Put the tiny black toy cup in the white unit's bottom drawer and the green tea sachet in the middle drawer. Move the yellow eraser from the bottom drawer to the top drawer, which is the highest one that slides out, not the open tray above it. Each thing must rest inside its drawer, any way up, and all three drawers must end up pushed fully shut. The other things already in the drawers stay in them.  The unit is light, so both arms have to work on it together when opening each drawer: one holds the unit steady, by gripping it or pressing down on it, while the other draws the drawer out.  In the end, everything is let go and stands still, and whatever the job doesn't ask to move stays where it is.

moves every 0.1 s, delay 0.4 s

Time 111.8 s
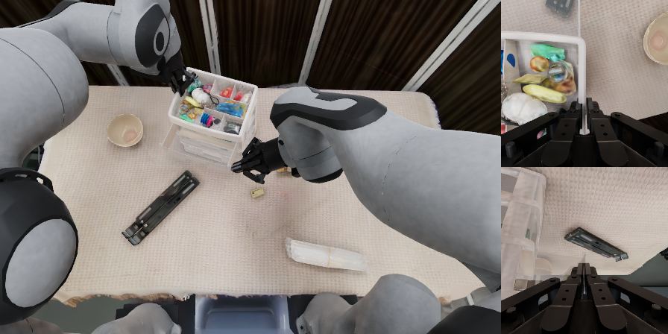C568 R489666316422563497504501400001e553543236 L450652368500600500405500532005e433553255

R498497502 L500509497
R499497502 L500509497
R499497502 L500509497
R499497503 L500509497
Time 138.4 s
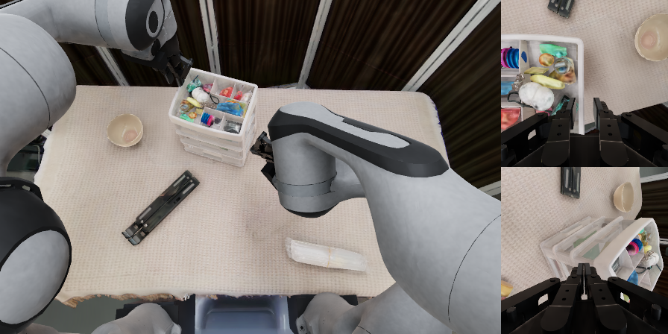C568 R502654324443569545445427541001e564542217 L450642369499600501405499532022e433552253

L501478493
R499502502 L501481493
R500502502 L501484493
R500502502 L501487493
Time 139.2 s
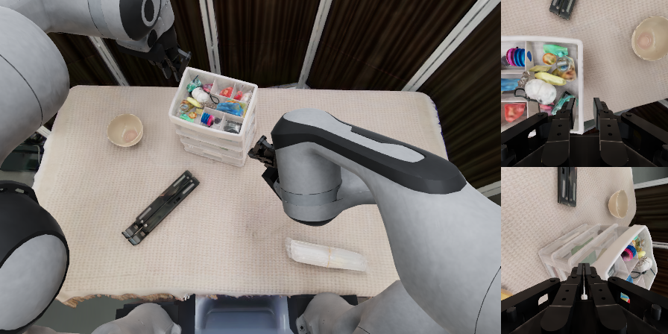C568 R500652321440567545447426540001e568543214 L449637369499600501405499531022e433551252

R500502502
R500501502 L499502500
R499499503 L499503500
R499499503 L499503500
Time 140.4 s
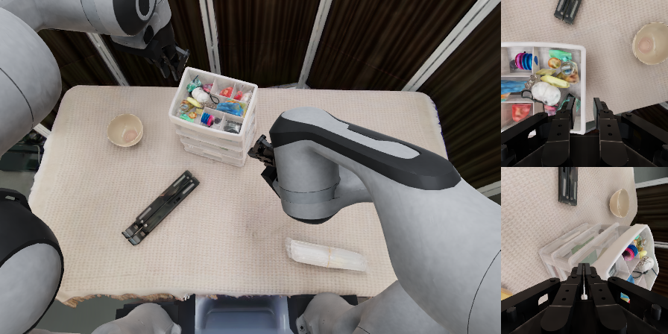C568 R500653321441567544446426540001e567542215 L449634367500600500405500530022e432550250

R512491487500500501540 L500490502500501500540
R515488483500501502540 L500488501500501500540
R516487482500502502540 L500487500500501500540
R517487481500502502540 L500487499499501500533
R516488482501502502540 L500487499499501500524
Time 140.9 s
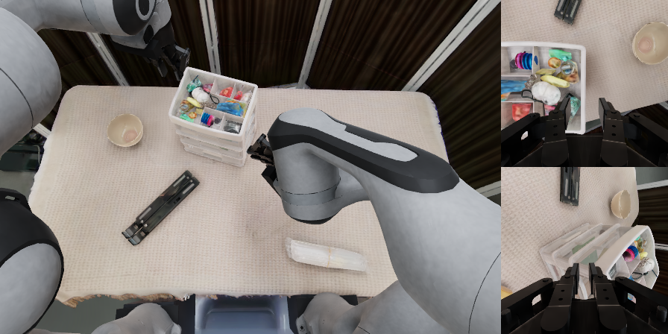C568 R501652321441568543444427539018e568543214 L449633368500600500405500530039e432550250

R513490484501502502534 L500489499499501500515
R511492485501502501525 L500491499499501500507
R510492485500502501515 L500493498
R510493486500502500506 L500494498
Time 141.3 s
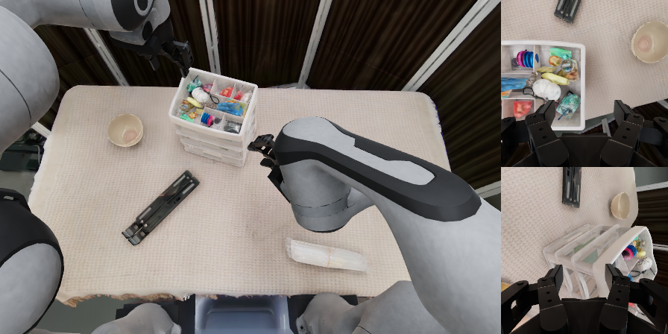C568 R504650319440568543445427539055e572544210 L449631368500600500405500530074e432550250

R510492485 L500494499
R509493487 L500494499
R507494488 L500495499
R505496490 L500497500
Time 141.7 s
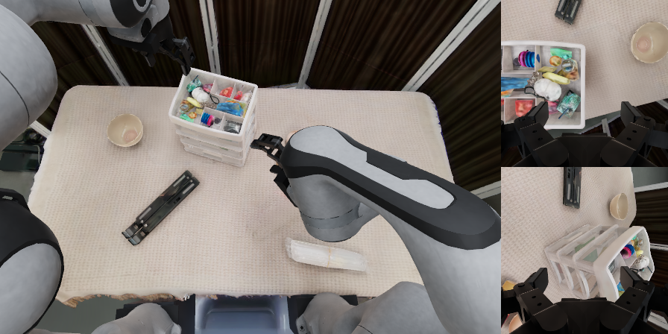C568 R506648317440567543445426539085e575546205 L449630368500600500405500530085e432550250

R503497491
R502498491
R502498492
R502498493
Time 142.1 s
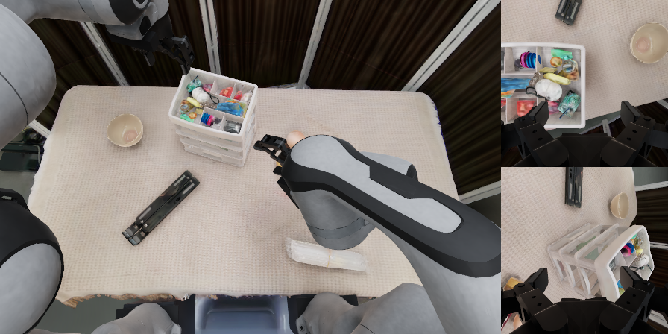C568 R508647316441568544445426539085e577547201 L449629368500600499405500531085e432550250

R502498495
R501498497
hold
hold
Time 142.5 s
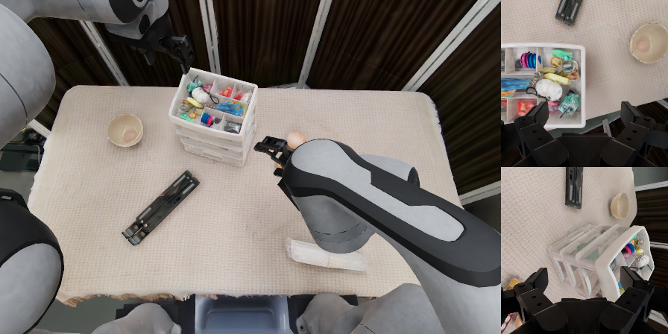C568 R508647314441568544446426540085e577547199 L449629368500600499405501531085e432550250

hold
hold
R500501502
R500501502
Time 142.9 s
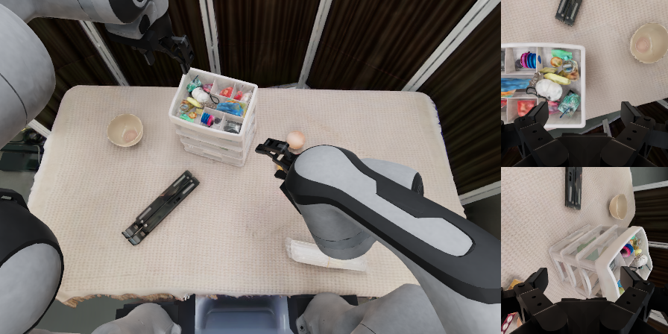C568 R508646313440567545446426540085e578548197 L449629368500600499405501531085e432550250

R500501502
R500501502
R500501502
R500501502
R500501502
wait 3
R499499502
hold
hold
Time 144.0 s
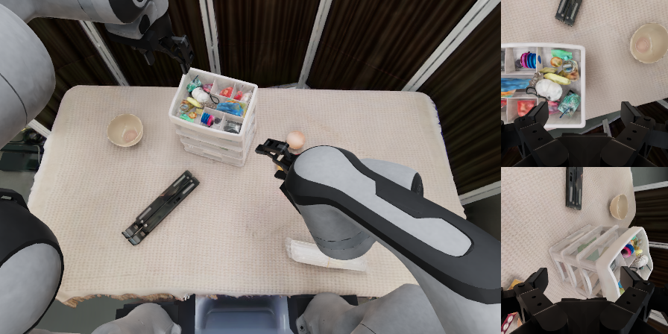C568 R508647313441567544446426540085e578548197 L449629368500600499405501531085e432550250

hold
hold
hold
hold
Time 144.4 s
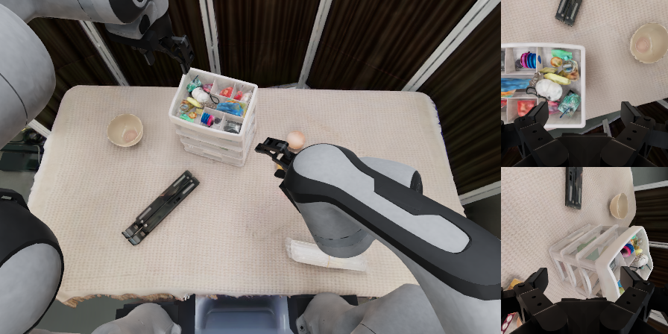C568 R508646314441567544446426540085e578548198 L449629368500600499405501531085e432550250

done
